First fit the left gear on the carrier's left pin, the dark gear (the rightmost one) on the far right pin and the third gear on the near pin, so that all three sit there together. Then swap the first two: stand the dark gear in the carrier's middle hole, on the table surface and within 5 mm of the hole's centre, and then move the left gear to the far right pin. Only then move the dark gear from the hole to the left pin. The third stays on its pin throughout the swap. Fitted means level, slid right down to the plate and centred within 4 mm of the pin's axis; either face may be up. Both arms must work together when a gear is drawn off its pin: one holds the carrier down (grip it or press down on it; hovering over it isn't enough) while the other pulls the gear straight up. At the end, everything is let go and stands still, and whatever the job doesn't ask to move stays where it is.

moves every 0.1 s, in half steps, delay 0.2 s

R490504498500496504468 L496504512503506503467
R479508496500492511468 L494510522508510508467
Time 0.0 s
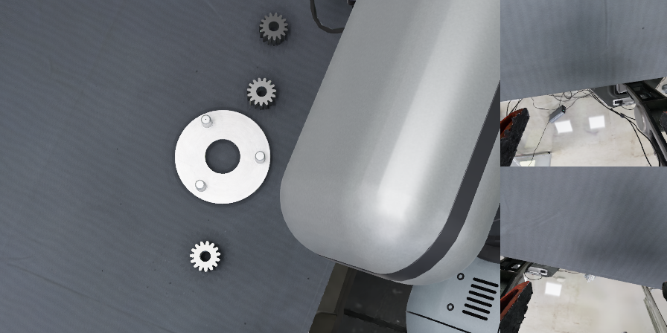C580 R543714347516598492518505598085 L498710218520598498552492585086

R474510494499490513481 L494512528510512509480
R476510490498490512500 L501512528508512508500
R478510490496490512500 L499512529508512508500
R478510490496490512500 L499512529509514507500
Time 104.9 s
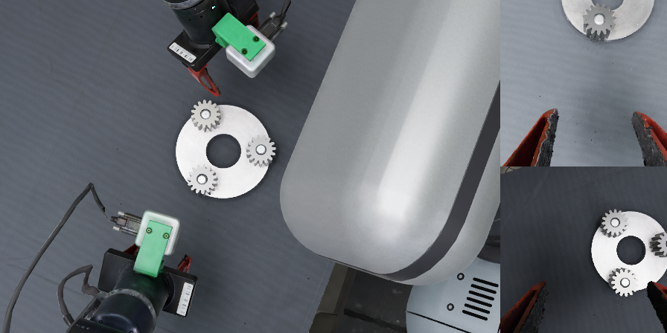C580 R499706319534589469432500427069 L475715262514588545595500470051

R504494509
R503494512
R503496512
R505496511
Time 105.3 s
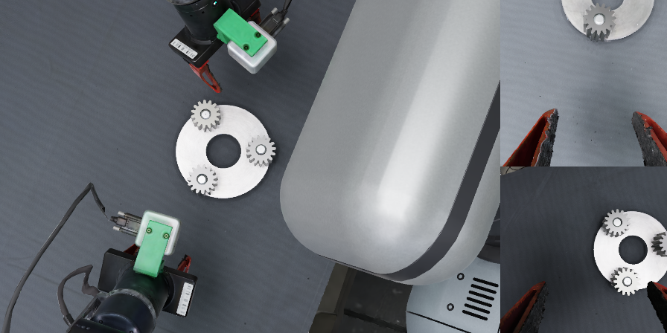C580 R499705320534589469432500427069 L475715262514588545595500470051

R504496509
R504496509
R503496507
R502498506
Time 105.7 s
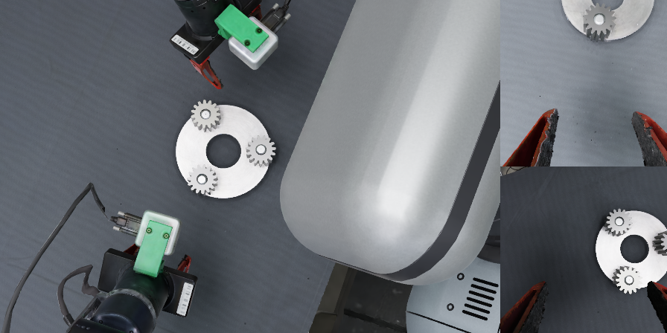C580 R500705321534589469432500427069 L475715262514588545595500470051

R502498506
R502498506
R502498506
hold
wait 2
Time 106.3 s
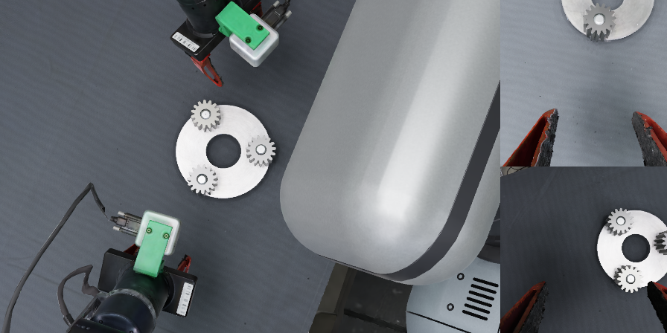C580 R500704322534589469432500427069 L475715262514588545595500470051

hold
hold
hold
hold
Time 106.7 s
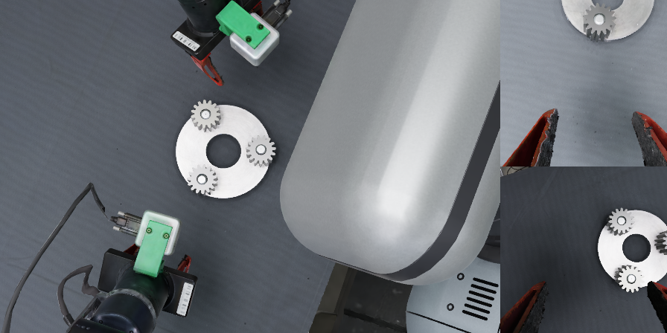C580 R500704322534589469432500427069 L475715262514588545595500470051

hold
hold
hold
hold
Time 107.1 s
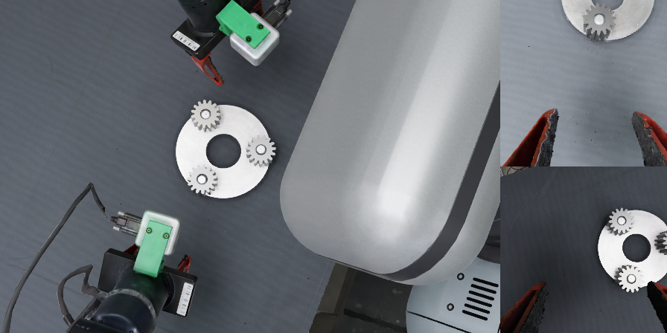C580 R500704322534589469432500427069 L475715262514588545595500470051

hold
hold
hold
hold
